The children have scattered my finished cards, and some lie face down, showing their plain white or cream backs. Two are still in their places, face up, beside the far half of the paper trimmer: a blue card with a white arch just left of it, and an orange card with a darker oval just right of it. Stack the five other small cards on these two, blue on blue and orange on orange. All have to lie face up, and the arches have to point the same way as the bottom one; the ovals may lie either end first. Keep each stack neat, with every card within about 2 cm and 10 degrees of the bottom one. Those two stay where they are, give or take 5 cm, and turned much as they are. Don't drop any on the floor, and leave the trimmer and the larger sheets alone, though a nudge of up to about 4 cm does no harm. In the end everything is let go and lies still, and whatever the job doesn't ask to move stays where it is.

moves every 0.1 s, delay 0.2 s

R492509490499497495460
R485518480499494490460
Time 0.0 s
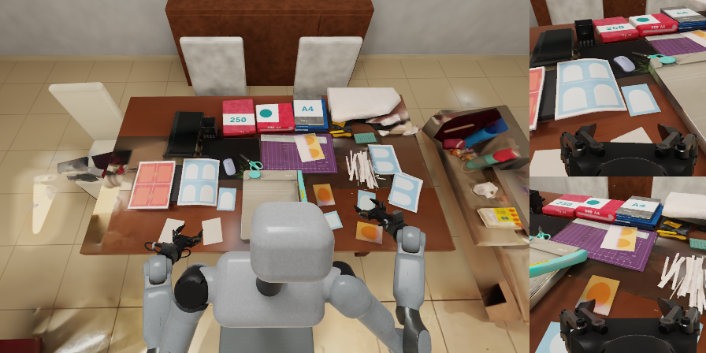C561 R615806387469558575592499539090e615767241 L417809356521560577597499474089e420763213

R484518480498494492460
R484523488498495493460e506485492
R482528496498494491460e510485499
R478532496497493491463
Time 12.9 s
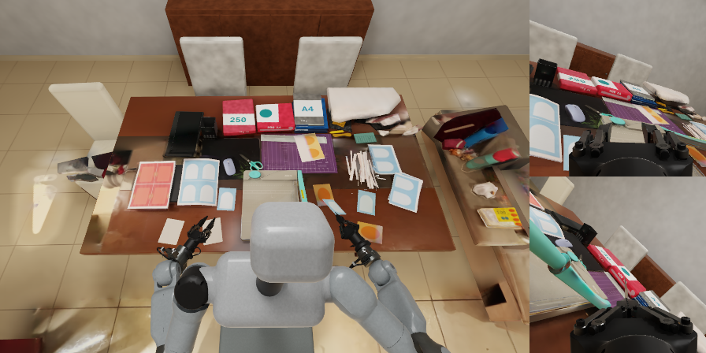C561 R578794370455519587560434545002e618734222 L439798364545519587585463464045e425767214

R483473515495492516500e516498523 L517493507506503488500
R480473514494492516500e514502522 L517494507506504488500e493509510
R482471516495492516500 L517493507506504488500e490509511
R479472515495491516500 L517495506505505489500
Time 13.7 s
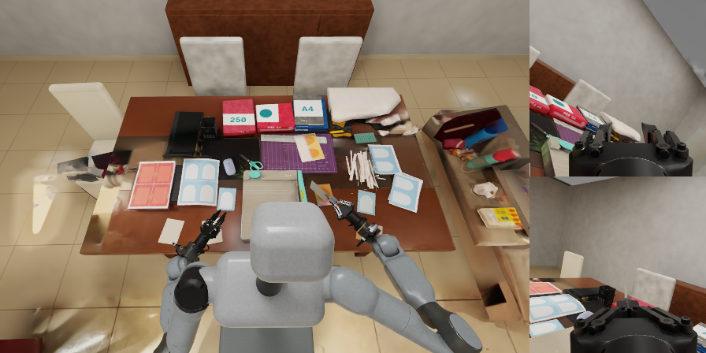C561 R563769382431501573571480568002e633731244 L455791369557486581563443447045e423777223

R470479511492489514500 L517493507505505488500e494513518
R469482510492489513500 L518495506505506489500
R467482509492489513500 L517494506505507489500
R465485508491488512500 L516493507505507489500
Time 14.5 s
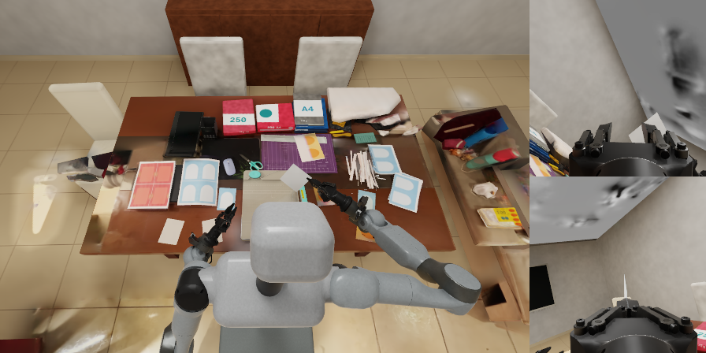C561 R540751391417482553548524584002e642722279 L470784373561457566532437429045e424789238

R458505499489485509500 L519495506504508491500
R460510497490486507500 L517494506505508492500
R466511497492488506500 L513495506504507492500
R473509496493491505500 L510497505503505494500
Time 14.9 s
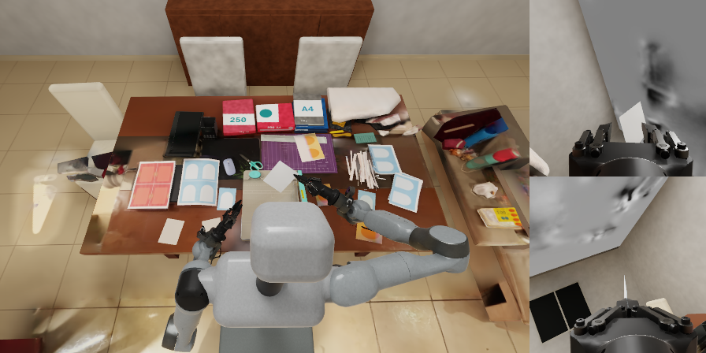C561 R526748392412475540527542586002e639712305 L477780375560444557515438423045e424794247

R484507498495495502500 L506499503501502497500e493502511
R488506498496495502500 L505499503501502497500e490500510
R489506498497495503500e495511511 L506499502501503497500
R488508498497495502500e495513510 L507498502502503497500
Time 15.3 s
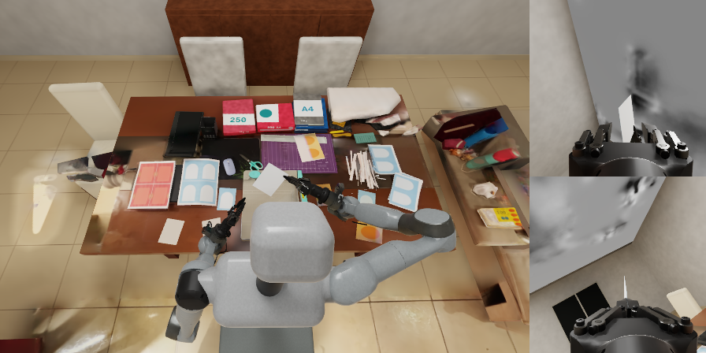C561 R517750392410472533515551585002e635711319 L481778377559437551506441420045e425797254

R491506498496497502500 L505499501501503498500
R493505499497498502500 L504499502501502498500e493500508
R494504498498497502500 L503499501e492500508
R494504499498497501500 L504500501501502499500
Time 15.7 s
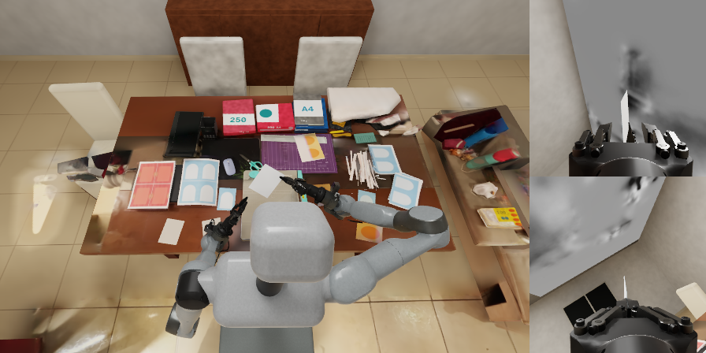C561 R513752391409470529509554584002e633714322 L483777377559434548501442419045e424797258

R494504499498498501500 L503500501500502498500
R494504498498498502500 L502499501500502498500
R496504499e499508501 L502500500
R498503500e501506498
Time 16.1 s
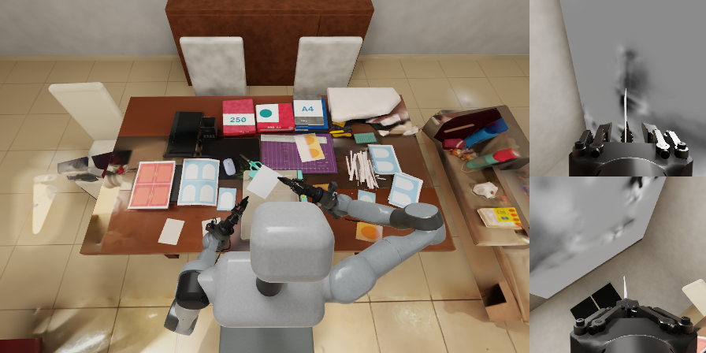C561 R511752391409468527504556582002e631715325 L484777378558433546498443418045e422797260

R501502501 Le495499503
R502502501 Le495499503
R501502500
R501502500
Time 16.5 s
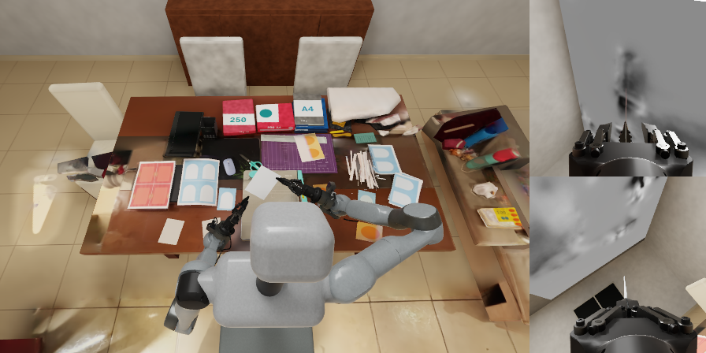C561 R510753391409468526503557582002e631717326 L484777377558432545497443418045e422798261

hold
hold
hold
hold
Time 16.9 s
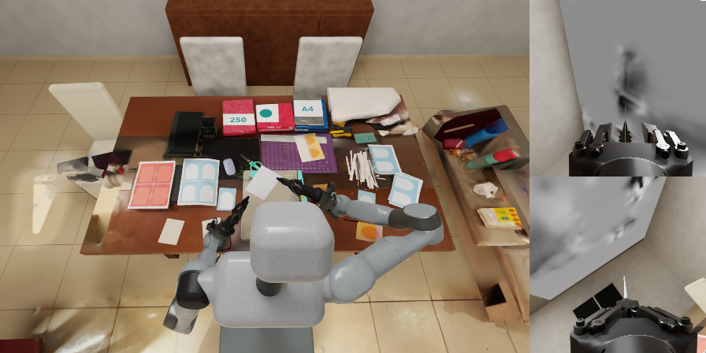C561 R510753391409468526503557582002e631717326 L484777378558432545497443418045e422798261

hold
L505493505
L511486509
L514480510
L515480509
L513483508
L511486506
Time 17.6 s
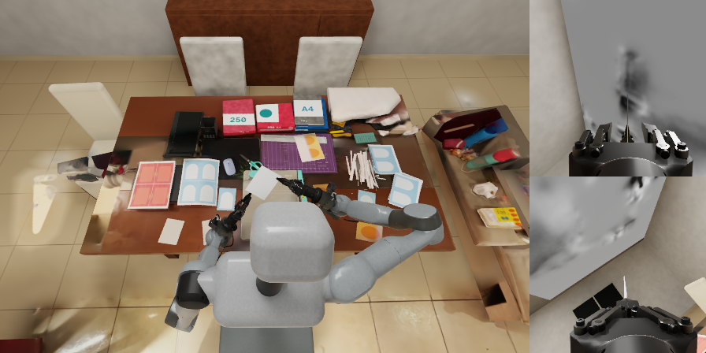C561 R510753391409468526503557582002e631717325 L488773381558433546498442418045e422798263

L506492502501500500460e497500506
L503496499501500500460e496499503
L501499499501500500467
L501498500501500500486
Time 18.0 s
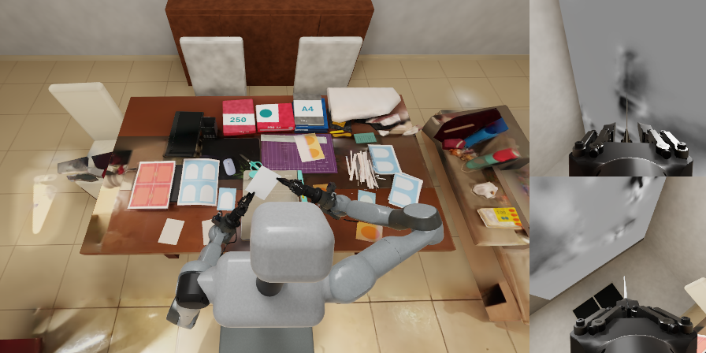C561 R510753391409468526503557582002e631717325 L491769384558432546498443418034e423799265

hold
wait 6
R500500500500499500530
R500500500500499500530
R500500501500500500523
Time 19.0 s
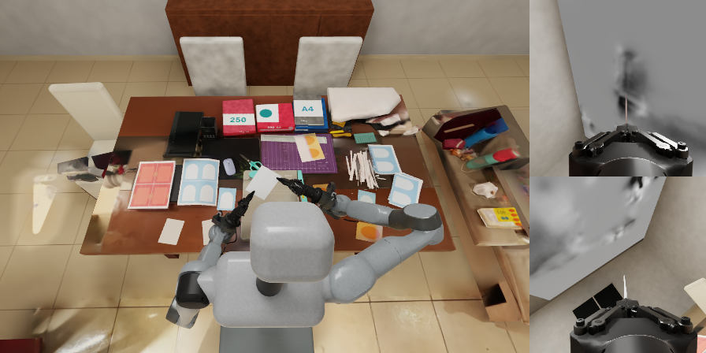C561 R510753391409468526503557582004e631717325 L492768384558432545498443418001e423799266

R500500500500500500507
hold
hold
hold
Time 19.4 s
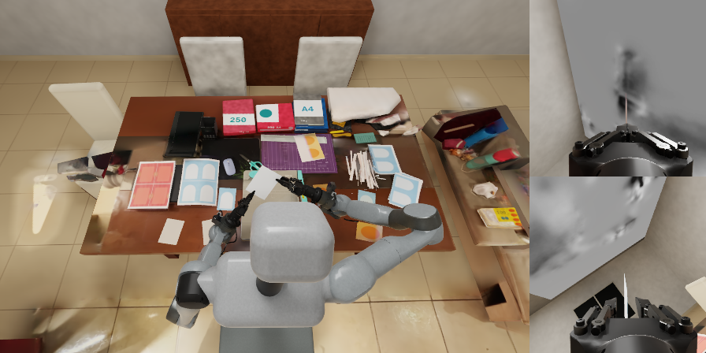C561 R510753391409468526503557582030e631717326 L492768384558432545498443418001e423799266

R514504497500500500511
R528509493500500500511
R523509497500501499508
R523510497 L496505501500495503500
R529510494 L493509503501490506500
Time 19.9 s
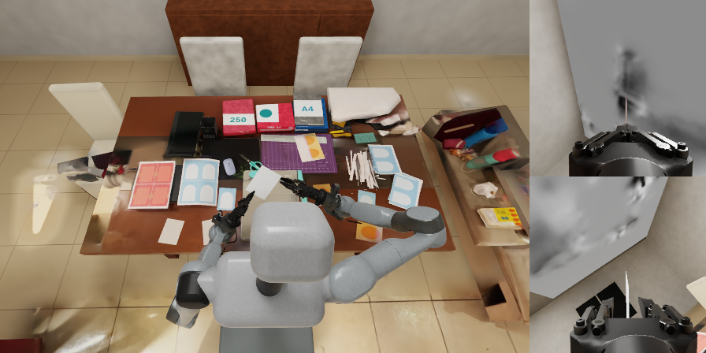C561 R514754389409468524502557582038e633717323 L492768384558432545498443418001e423799266

R532512495e511507478 L493510503501490507500
R533511502502505495460e513503470 L492511504501488509500e494496489
R536507508505509491460 L490513506501485511500e494495486
R526502509504507494471 L494509503501491507500
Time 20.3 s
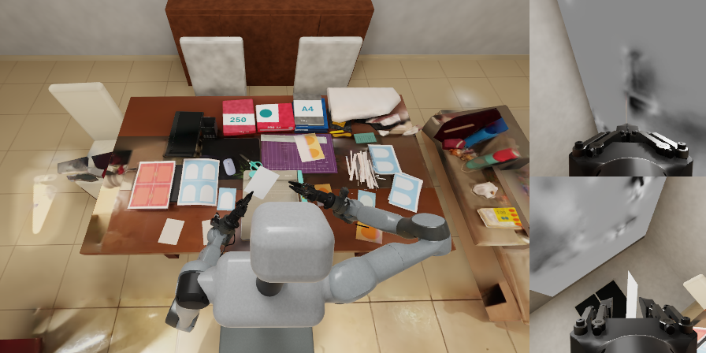C561 R525759386408470525504556582035e636719316 L489772385557436551513445417001e423798262

R526502507504506494491 L494508502501492507500
R530507507505507490500 L491512505501488511500
R525504507504507493500 L492509503500491508500
R525504506505506493500 L492508502501491508500
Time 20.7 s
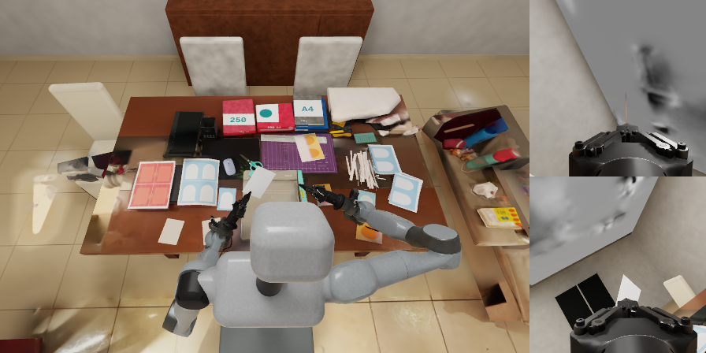C561 R536762388408479531517551585000e640718305 L486776387556442559532450420001e421797258

R529510505506506490500 L491511504502488512500
R524506507504506493500 L493508503501492508500
R525507506504506493500 L493508503500492508500
R529512504505506489500 L491512505501488513500
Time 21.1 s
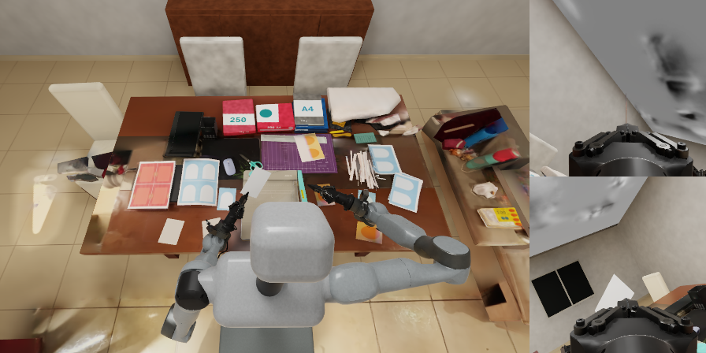C561 R545766390408488538530542586000e642718295 L483780389555448566550456425001e421795254

R524507505504505493500 L493508502501492509500
R524505505505506493500 L492507503500492508500
R528512504506506489500 L490512505500489512500
R523507504504505493500 L493507502501493508500
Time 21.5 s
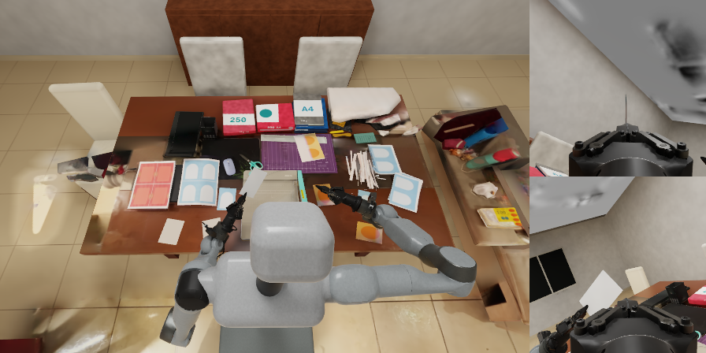C561 R554771391410497543540534585000e643719287 L480784391553455572564465431001e421794251

R524507504504504492500 L493507503501493509500
R528514503505504488500 L491512505501490514500
R523508505504505492500 L492508503500493509500
R523508503504504492500 L492507502500493509500
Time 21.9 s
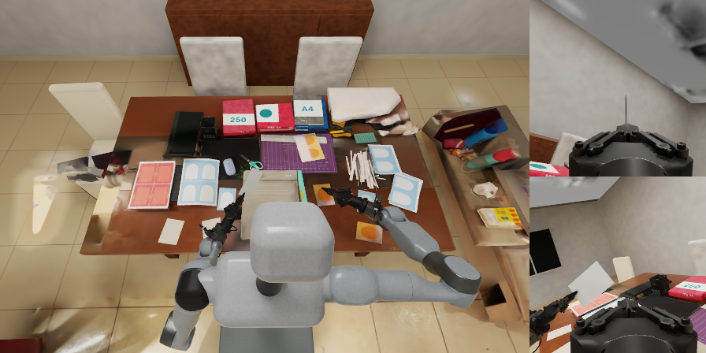C561 R563777391412507548548522585000e643720280 L477789392550462578576477440001e422793248

R527514502505504489500 L491511504500491514500
R522509504504504493500 L493507503500494509500
R522509502504504492500 L493507503500494509500
R527516501505503487500 L491512504500491515500
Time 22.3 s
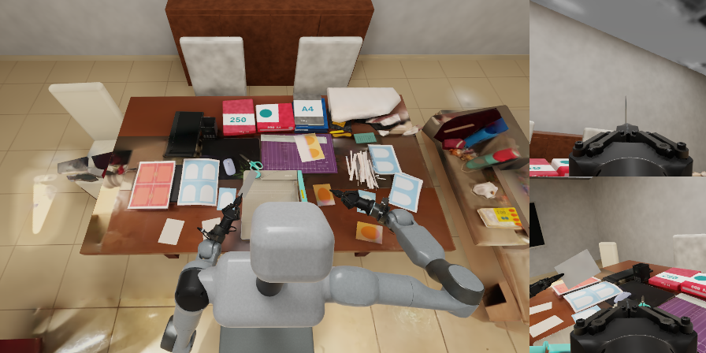C561 R572782392416516553554511583000e643721274 L473793394547470583585490448001e424792244

R522510502503503492500 L493508502500494510500e496496496
R522510502503503492500 L492507503500494509500e493496497
R527516501505503488500 L492512504499493515500
R521511501503503492500 L496508502499495510500
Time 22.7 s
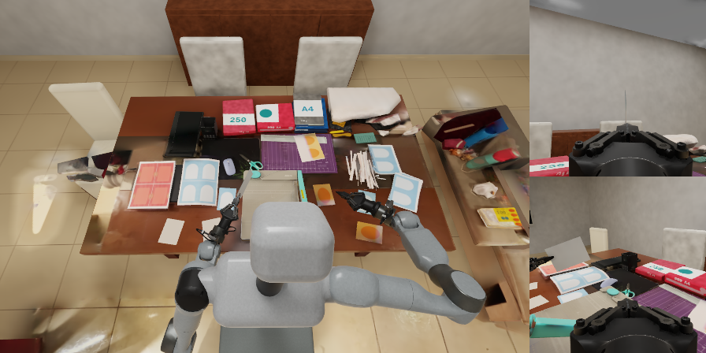C561 R580787392420523556558501582000e642722270 L470796395544476587589502455001e424792243

R521512500503503491500 L493506502500495510500
R526517500504502487500 L491512504499493515500e497497497
R520511500503502492500 L492508503499495510500e493497499
R521512501502502492500 L495507502499497510500
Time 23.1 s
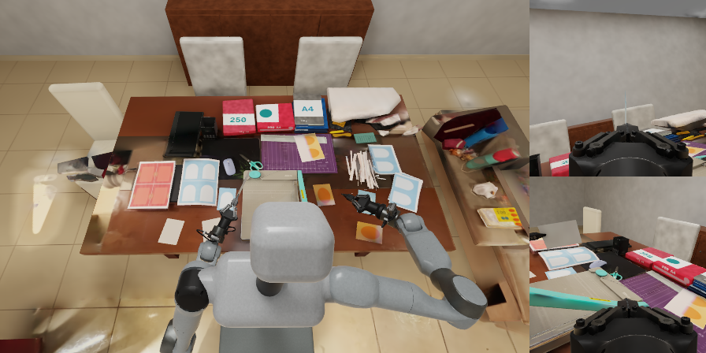C561 R589794391427533560559486580000e642723266 L467801397539485591591520464001e424791241

R526519499503501487500 L492513503499495516500
R520512500502502491500 L494508502500496511500
R520512499502502491500 L494508502499496510500
R526518499503501487500 L492512504498495515500
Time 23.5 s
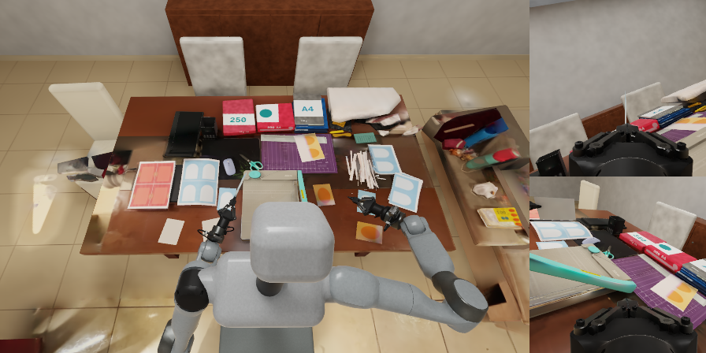C561 R597800391433541562557476579000e641723265 L464804398536492593588535469001e422790241

R519512499502501492500 L495507502499497510500e493498501
R519513499502501491500e499505495 L495507502499497511500e491498502
R525519498503500487500e498505494 L493512503497496516500
R519512500502501492500 L496507503499497511500
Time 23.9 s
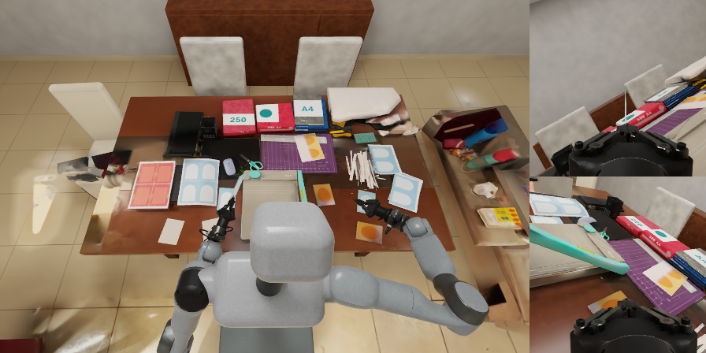C561 R606807390440549564553465577000e641723263 L460808399531500595582550473001e422790241

R519512500502500491500 L496506503499498511500
R525518499502500487500 L493512504497497516500
R518513499501500491500 L495507503498498511500
R518515497500500491500 L496506503499499511500
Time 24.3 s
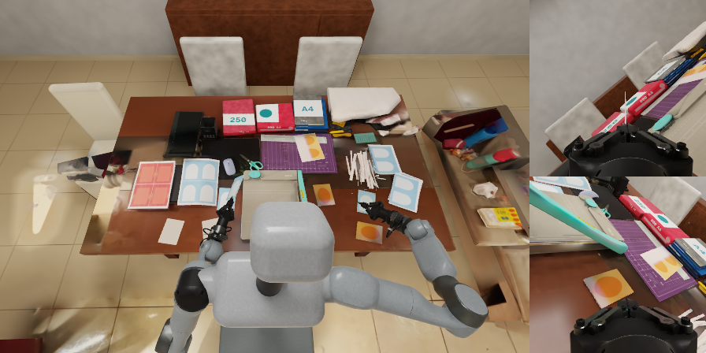C561 R614813390448556565547455576000e641724262 L457813400525509596572565475001e420789242

R525521497501500487500 L493512504497498516500
R518515497501500491500 L495507503498499511500
R517516496500499491500 L497506503498500511500
R523521496500499487500 L493512503496499516500
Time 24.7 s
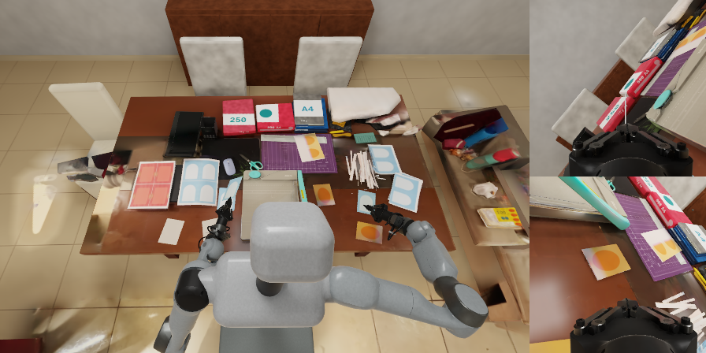C561 R622820389457563565539448576000e641723262 L455816401520516597560576475001e418790243

R517516497499500491500 L496507503498499511500
R516516496499499491500 L497507503498500511500
R523522496500498487500 L493513503496500516500
R516517496500499491500 L496509503497500511500
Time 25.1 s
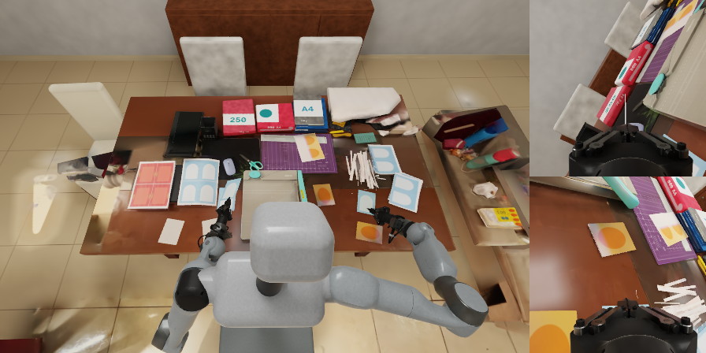C561 R630826387466568564530443577000e641723262 L452820402516523596546584472001e416790246

R515518494499499491500 L496509503497500511500
R522522495499498487500 L493514503495501516500
R515517495498498491500 L495510502497501511500
R512515495498498492500 L497508502497501509500
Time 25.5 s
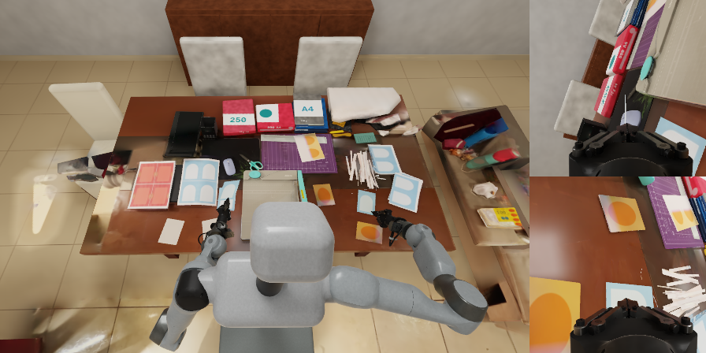C561 R638834385476573564519439577000e641722264 L450824403510530595529590468001e413790249

R515517495499498490500 L496511502496501512500
R515518494499499491500 L495510503496501512500
R508511496499499495500 L497507502498500506500e505504503
R507509497499499496500 L498505502498500505500e509505500
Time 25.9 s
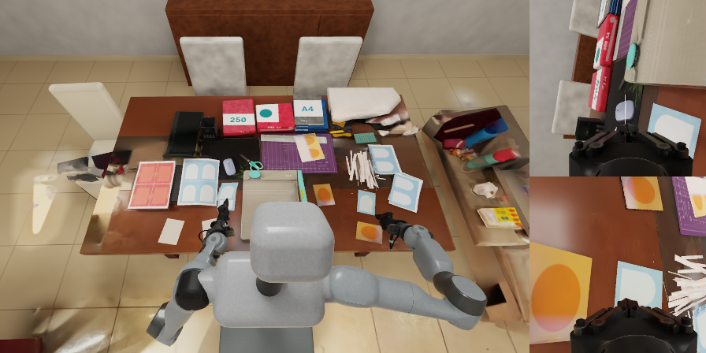C561 R644841383484577561508439579000e642721267 L448827404506536593514592463001e410790253

R508509498499499495500 L496507501497500506500
R508510496498499495500 L496505502498501506500
R506508497499499496500 L498504501499501505500
R505506498500500497500 L497504501499500504500e508504499
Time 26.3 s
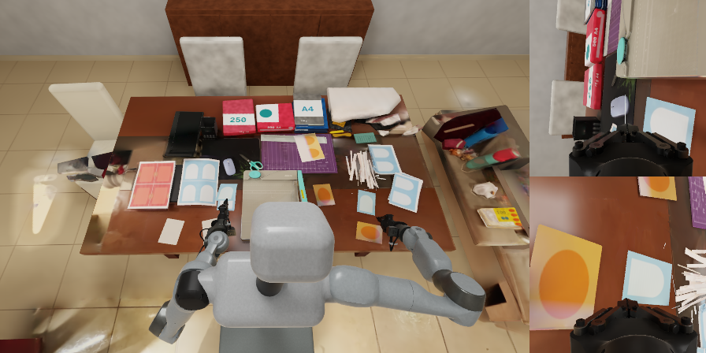C561 R647844382488579560503440580000e642721269 L448829404504540592506591460001e412791255

R504506498499500497500 L498504501498500504500e511505497
R504505498499499497500 L497504500498500503500
R503504499 L497503501499500503500
R505505498500500497500 L497502502500500503500
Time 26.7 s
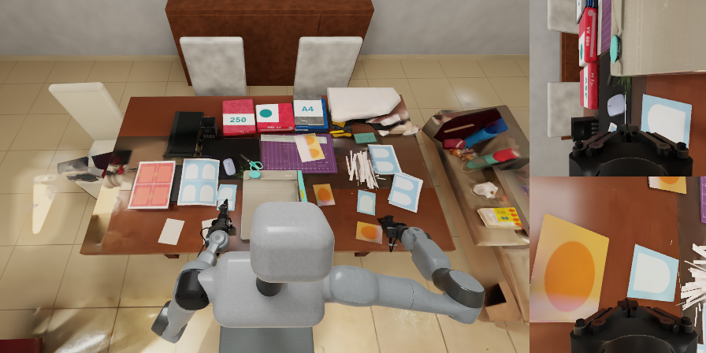C561 R649847381492580559500441581000e642721271 L447830404502542591501591458001e413792255

R503504499 L498503501e507503498
R500502499 L499502500e507502497
L498502499
L498501500
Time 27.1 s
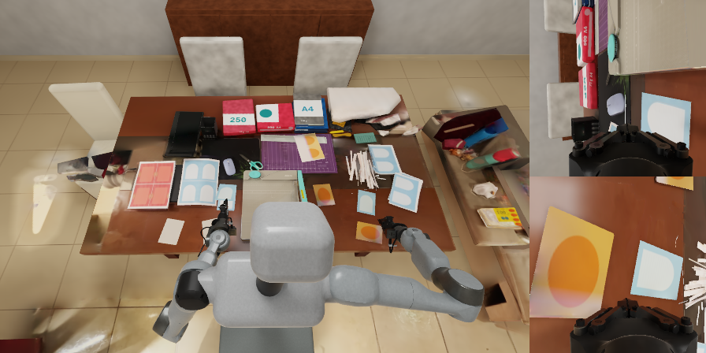C561 R650848380494581559498441581000e642720272 L447831405501542591498591458001e414793255

hold
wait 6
L503514499499499501500
L505527499499498502500
L506526498
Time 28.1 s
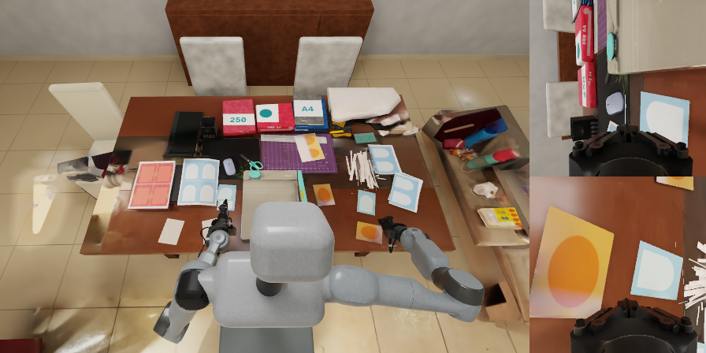C561 R650848380494581559498441581000e642720272 L446832405500542591498591458001e416793255

L503517499e513504498
L500510500500500500526e512503496
L499511497500499500526
L499519494500499500520
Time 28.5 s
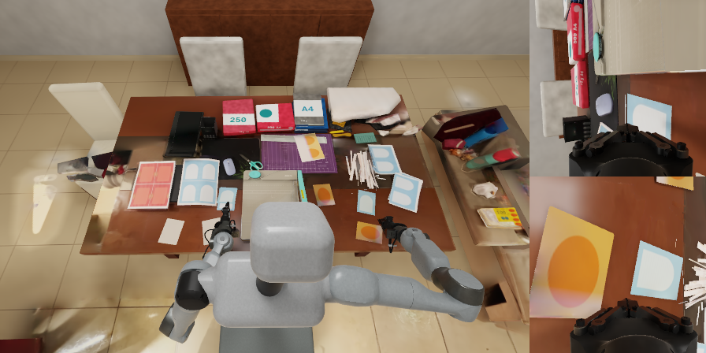C561 R650848380494581559498441581000e642720272 L448839404499543590497590457001e420795255

L500526491500500500505
L501521486
L501510484
L502500478
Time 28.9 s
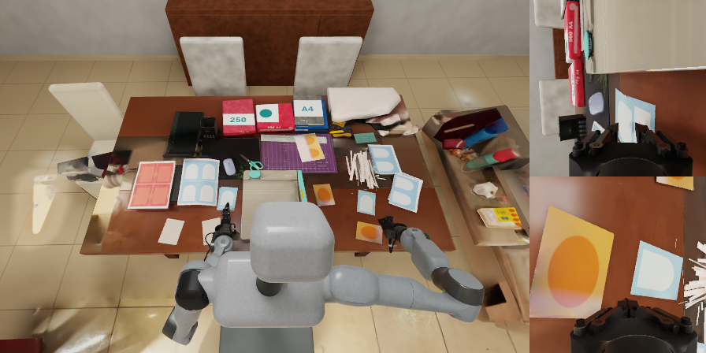C561 R650848380494581559498441581000e642720272 L447846402498542591497591458026e422795252

L501495473
L500480472
L499464476
L500452485
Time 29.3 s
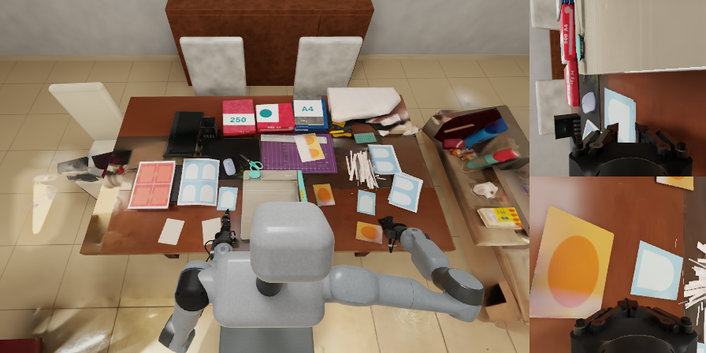C561 R650848380494581559498441581000e642720272 L448848394498543590497590457026e422792246

L501450491e499489483
L501466497e503495489
L501485499
hold
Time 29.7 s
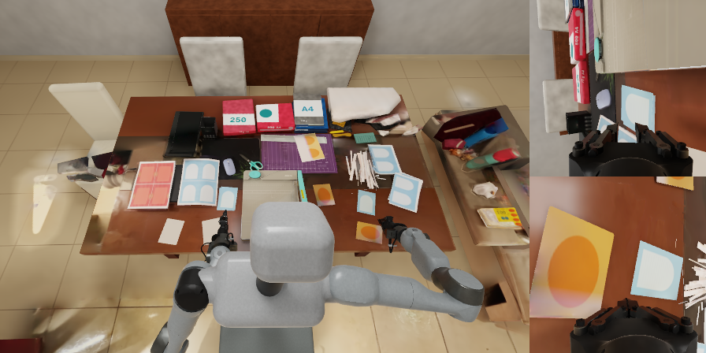C561 R650848380494581559498441581000e642720272 L447831387498543590497590457026e418787238

hold
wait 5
R499509499
R499518497
R499521496
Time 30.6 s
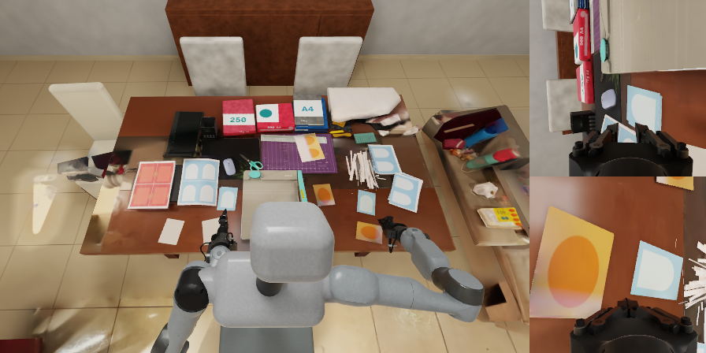C561 R650848381494580559498441580000e643720273 L447829387498543590497590457026e419786237

R500517497
R500512495493499499500
R500511490487499498500
R500502491492500499500
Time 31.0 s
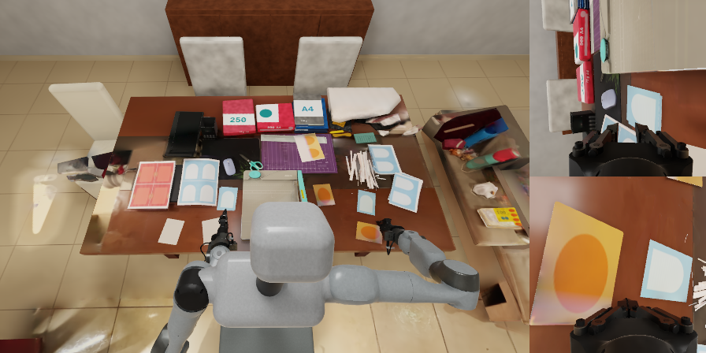C561 R650855379494582557498442582000e643720279 L447829387498543590497590457026e419786237

R501501485
R501501477
R501502473
R500502481
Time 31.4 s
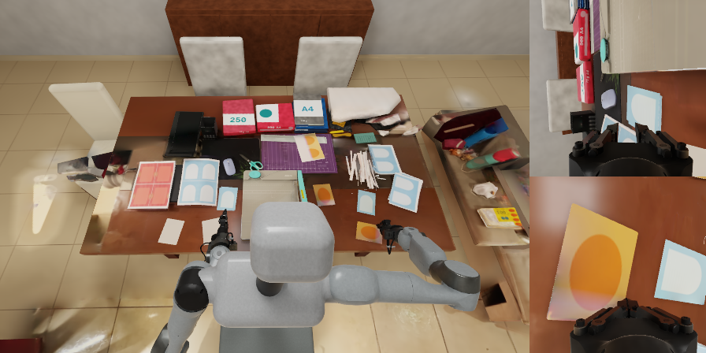C561 R650856375495586550497450586000e643720277 L447829387498543590497590457026e419786237

R499502483
R498501482
R498502480
R499502487
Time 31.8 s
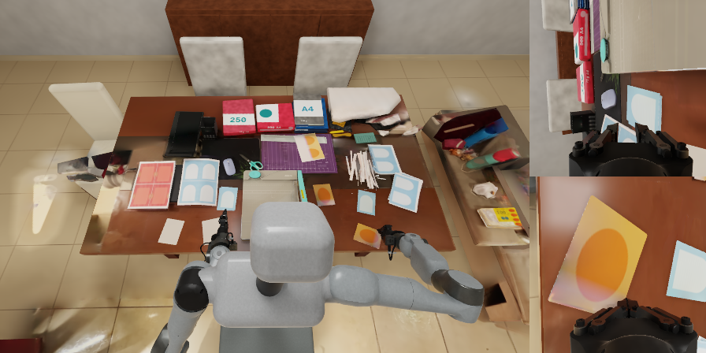C561 R650856368495586550497450586000e642720270 L447829387498543590497590457026e419786237

R499502489
R498502489
R498502488
R498501489
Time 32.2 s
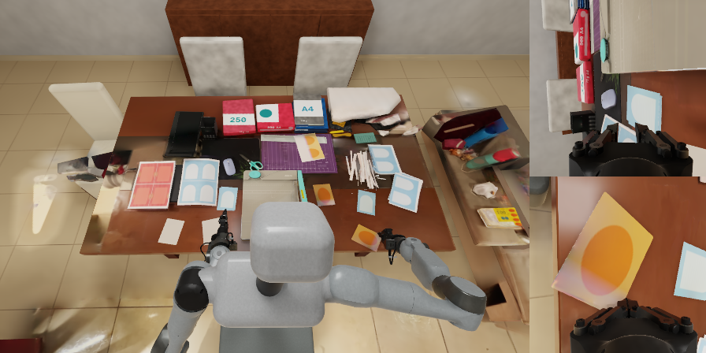C561 R649856364495586550497450586000e642720266 L447829387498543590497590457026e419786237

R498502489
R498502489
R498502491
R499502494
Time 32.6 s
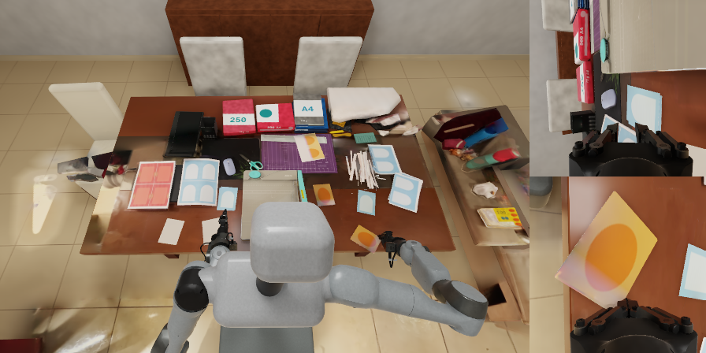C561 R649856361495586550497450586000e641720263 L447829387498543590497590457026e419786237

R499502496
R499502497
R499501497
R500501497
R500501497
R500501498
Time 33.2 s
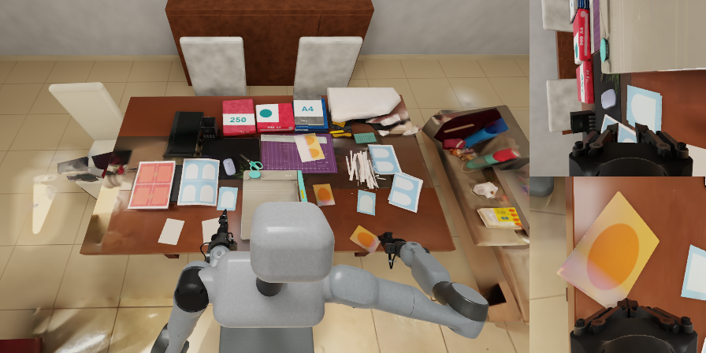C561 R648856360495586550497450586000e641720262 L447829387498543590497590457026e419786237

R500501498
R500501498
R500501498
R500501498
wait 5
R495501487
R490501476
R485501470
R484501469
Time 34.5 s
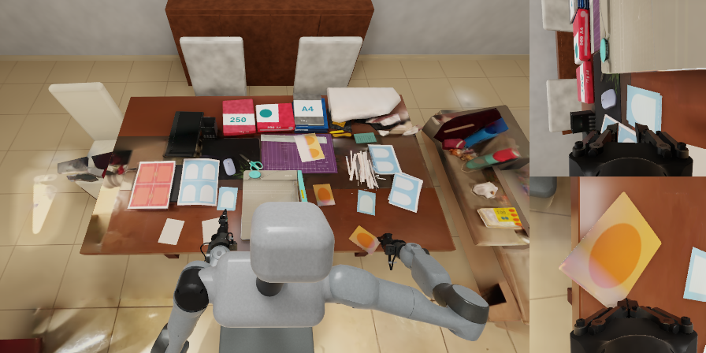C561 R647856357494586550497450586000e640720259 L447829387498543590497590457026e419786237

R481501470
R480501471
R484501479
R490500487
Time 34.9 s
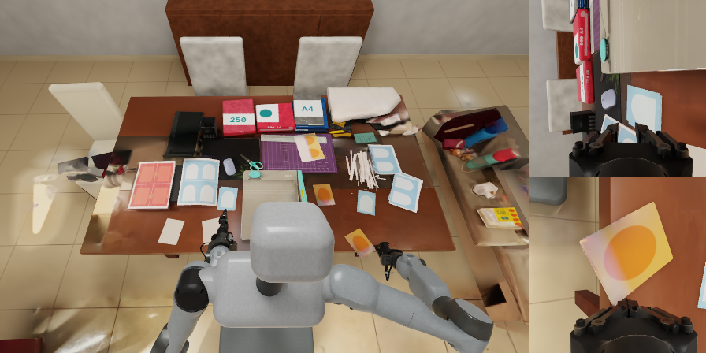C561 R641856346495587550497450586000e637718250 L447829387498543590497590457026e419786237

R496494495
R499487499
R499482502507495502514
R498480502513490504512
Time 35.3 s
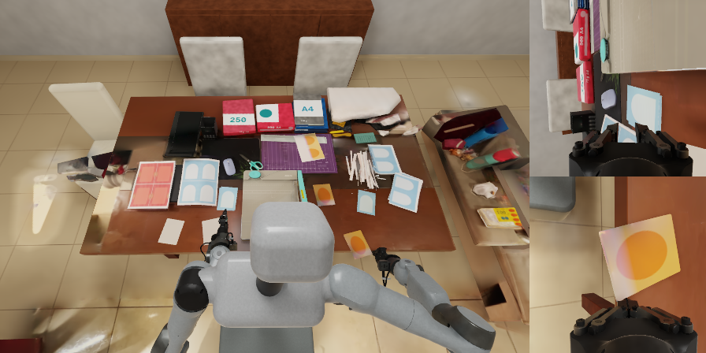C561 R637856340494588548497452588000e635717245 L447829387498543590497590457026e419786237

R502487491514490505534
R501491487514490505527
R499494486514490504518
R498494489515491504505
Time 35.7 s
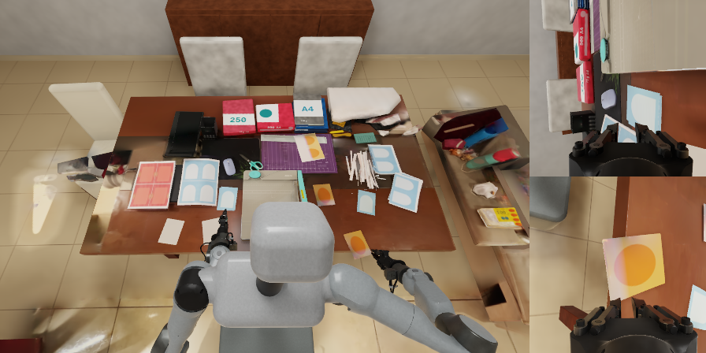C561 R634850338481578559488438578025e633716240 L447829387498543590497590457026e419786237

R497496489515491504500
R497498489515491504500
R500498497510495502500
R500499499509496502500e505511511
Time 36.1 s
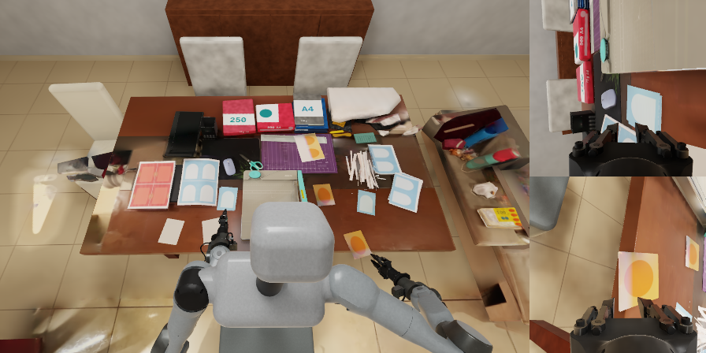C561 R631849331467564569481424562036e632720239 L447829387498543590497590457026e419786237

R497495501512495503500e506513514
R498500496510494502500
R499499502507496501500
R500498505507498501500
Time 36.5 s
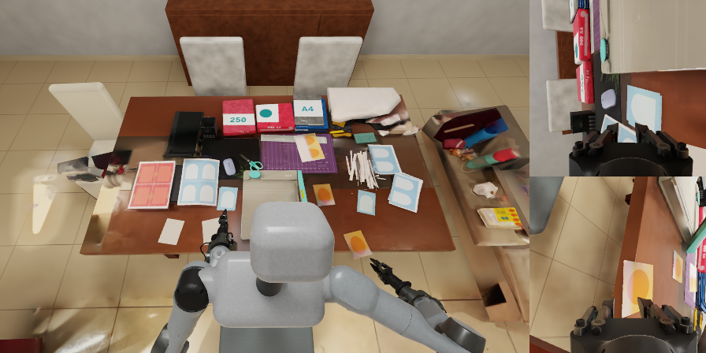C561 R630849326459554574480416550036e633725241 L447829387498543590497590457026e419786237

R499497505508497501500
R500499503509497501500e500519507
R500499503509497501500e499521507
R499500503508497501500
